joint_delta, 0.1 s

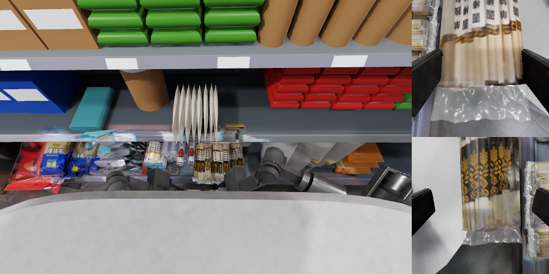R joints 132 -78 -158 -88 54 72 -27, 270 -37 274, 0 42 -91, 100 0 0, 93. L joints -84 -71 145 -106 -26 58 38, 277 141 240, 1 -57 -82, -100 -3 0, 68. Torso joints 28. Base. Camera 62 -1 1122, 52 3 -86, 2 -100 -3

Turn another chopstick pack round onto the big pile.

R500500500500500500500501 L500503501500487497516479
